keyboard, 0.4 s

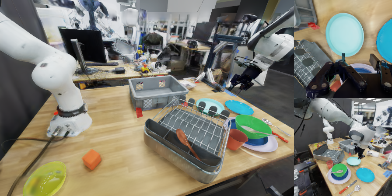R 567 366 664, -41 91 -1, 91 41 4, 60. Camera 527, 1 55 84, 100 -3 0

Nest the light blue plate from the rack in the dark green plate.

esc
